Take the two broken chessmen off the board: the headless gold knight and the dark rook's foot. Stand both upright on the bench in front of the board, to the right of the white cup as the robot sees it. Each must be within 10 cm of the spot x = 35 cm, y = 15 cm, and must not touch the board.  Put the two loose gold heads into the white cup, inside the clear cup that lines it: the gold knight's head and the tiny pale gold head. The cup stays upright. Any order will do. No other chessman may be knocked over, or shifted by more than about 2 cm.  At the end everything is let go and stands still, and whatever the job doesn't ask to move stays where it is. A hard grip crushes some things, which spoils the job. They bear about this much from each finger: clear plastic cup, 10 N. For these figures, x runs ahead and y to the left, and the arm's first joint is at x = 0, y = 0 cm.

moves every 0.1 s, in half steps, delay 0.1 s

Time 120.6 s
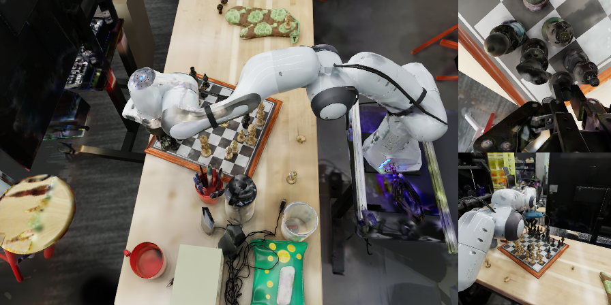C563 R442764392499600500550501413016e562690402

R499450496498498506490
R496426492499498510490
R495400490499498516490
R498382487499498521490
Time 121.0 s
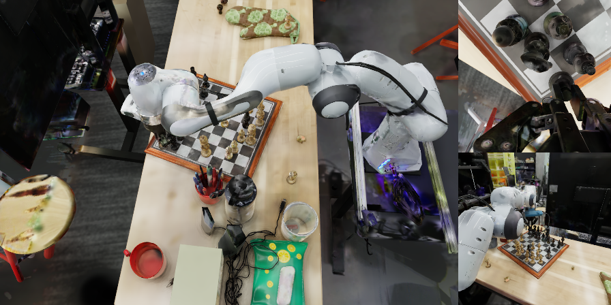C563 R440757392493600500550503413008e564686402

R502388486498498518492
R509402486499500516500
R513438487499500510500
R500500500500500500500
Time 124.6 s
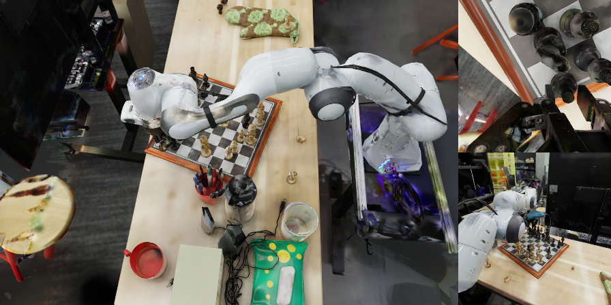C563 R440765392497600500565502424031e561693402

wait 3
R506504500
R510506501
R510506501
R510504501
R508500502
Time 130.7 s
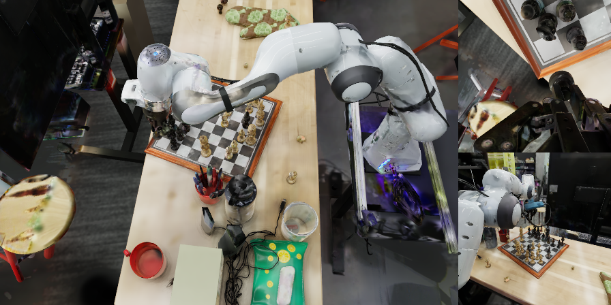C563 R440742391482598499563511423015e571673403

R500504500
hold
hold
hold
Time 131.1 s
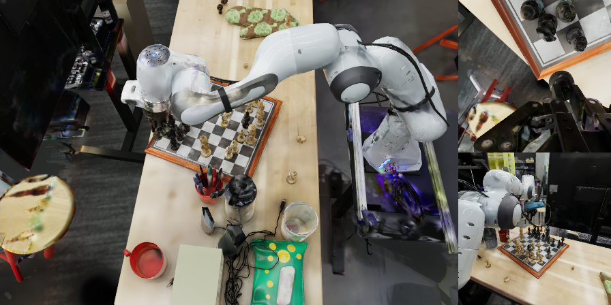C563 R440743391483598499563510423015e570674403

hold
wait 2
R507470498
R511440497
R530418497
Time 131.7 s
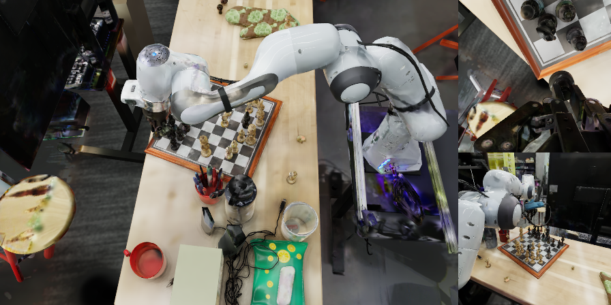C563 R440741391483599499563510423015e571673403

R550408495
R575418495499500497490
R597434494499500496490
R616460494500500494490
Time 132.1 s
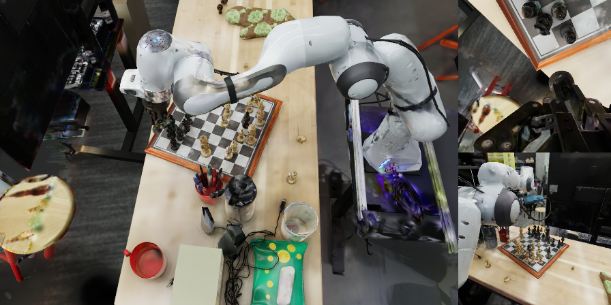C563 R446727389482598499564511424015e577666403

R628476494499500491490
R634490495498502493490
R636498496497502495490
R633502497
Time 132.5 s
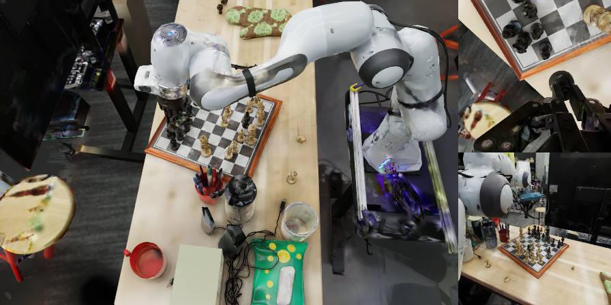C563 R459724388487599499565508424015e586656403

R633504497498502499490
R633506497
R632506497498502499490
R601506501
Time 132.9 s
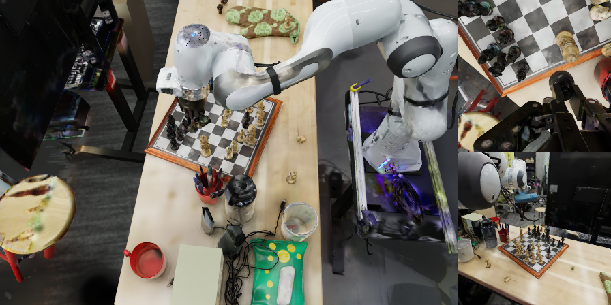C563 R474724386490600499565506425015e598648403

R599504501
R599506501497504503490
R610506498497504503490
R617504496
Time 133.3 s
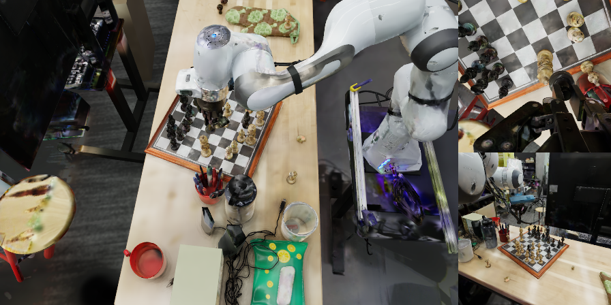C563 R486724386493600499566504425015e609643403

R621502497497504503490
R623502498
R623506498497504503490
R623508498
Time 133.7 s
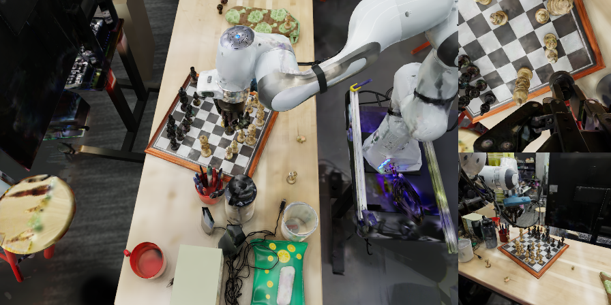C563 R501723384495600499566502425015e621639403

R621512495497504503490
R621516495
R620524495499504504490
R618530494
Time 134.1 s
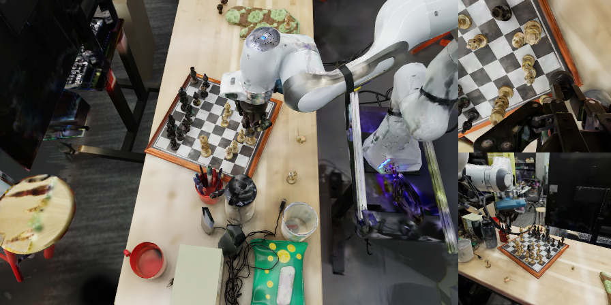C563 R518725383497600499566501425015e636637403

R615538496497504503490
R611546496
R602556497496504505490
R595566498498504506490
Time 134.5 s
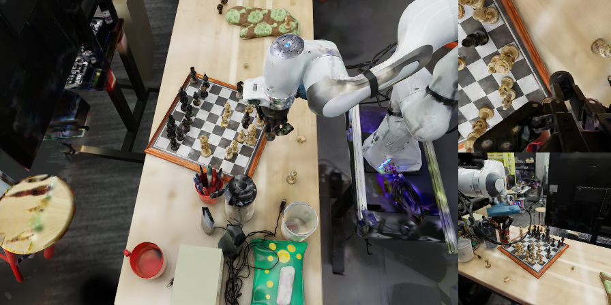C563 R531729382500600499566499425015e646637404

R587576497498504506490
R579584496498504506490
R568590497498504508490
R559596498498504508490
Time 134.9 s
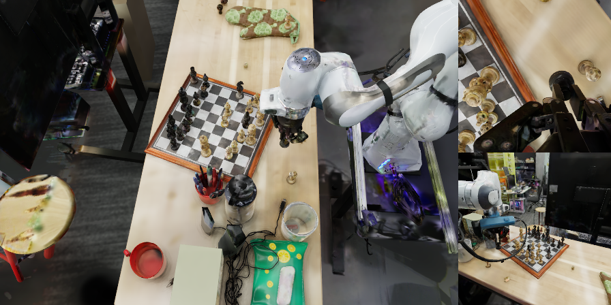C563 R543741381501600499566499425015e653638404

R551600500498504508490
R542598501498504508490
R529574501498504508490
R521568501498504508490
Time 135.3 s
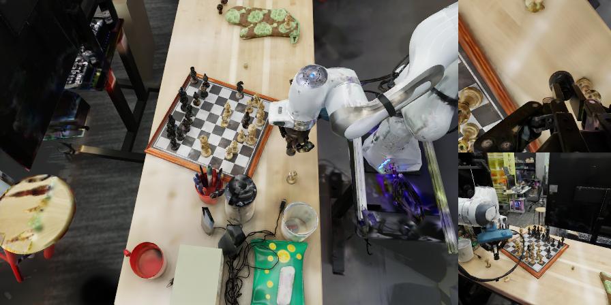C563 R548753381501600499566499425015e653638404

R513562498496504507490
R511562497496504505490
R509558499496502505490
R507552498498502506490
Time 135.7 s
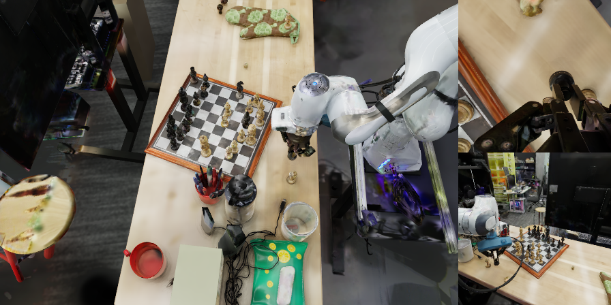C563 R549760381500600499565499424015e651638404

R507544498498502506490
R507538498498502506490
R506534500498504506490
R506526500498504506490
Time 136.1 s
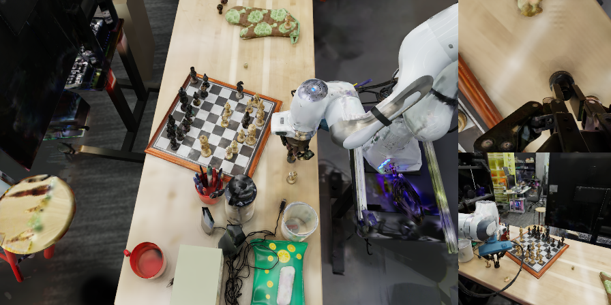C563 R549764381500600499566499425015e648638403

R506524500498504506490
R506524500498504506490
R506524500498504506490
R506524500
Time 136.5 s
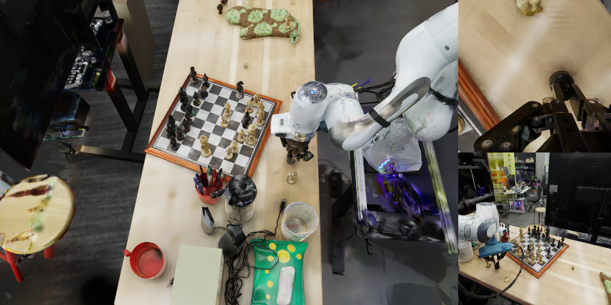C563 R549766381500600498565499424015e647637403

R506520500
R506516500
R506514502499502504516
R506512502498502506516
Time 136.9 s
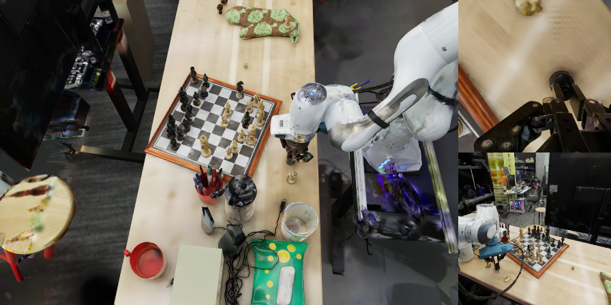C563 R549767381499600498565499424015e646637403

R506510500499502504516
R506506500499502502509
R504502499
hold
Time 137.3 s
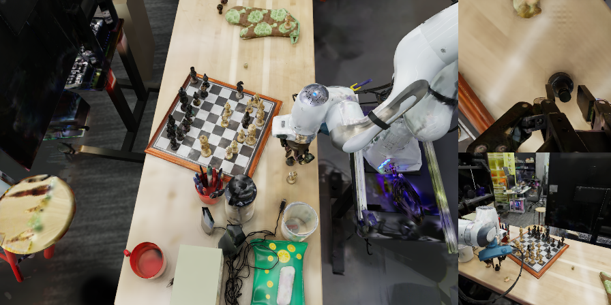C563 R550769381498600498565500424031e646637403

hold
R500496500
R500496500
R500496500
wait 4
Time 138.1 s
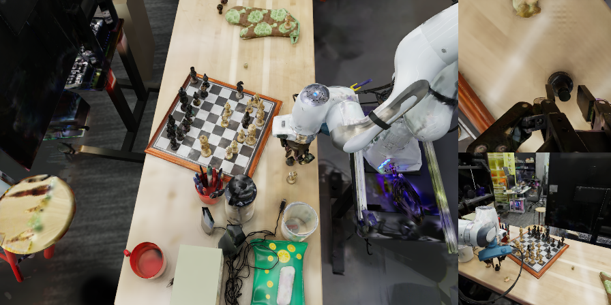C563 R549768381498600498564500424031e648638403

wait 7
R504482501
R504464501
R507444511500502500500
R509430518500506500500
R509442524498522499500
R510458528498536499500
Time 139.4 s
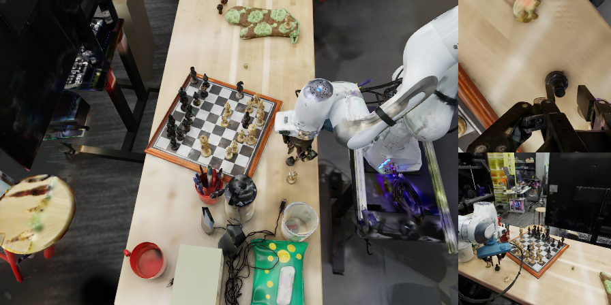C563 R551761382498600498562500422031e653638404

R509478530500546500500
R512492533501552498500
R514500534501554498507
R514502534501556498507
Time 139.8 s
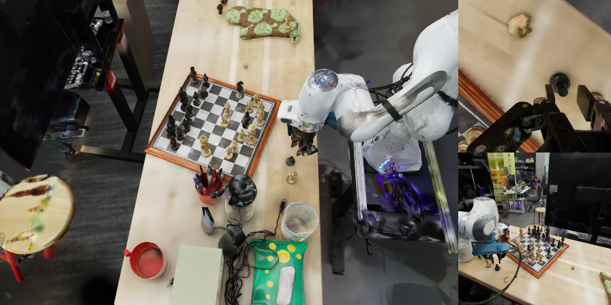C563 R552759385497600498541499409033e659640403

R514502534503556499508
R514502534503556499500
R515502532503556499500
R515502532501556498500
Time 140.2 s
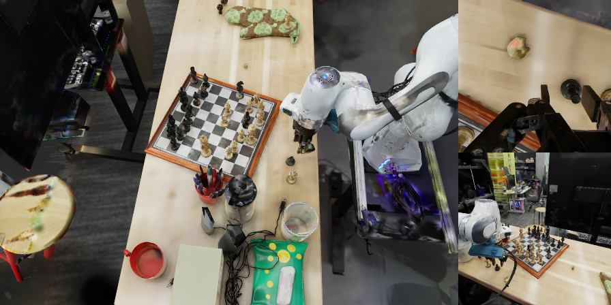C563 R554760388497600499514499401041e661640401

R515500532501554496505
R515500532501554496505
R515500532501556498506
R513502532501556498500
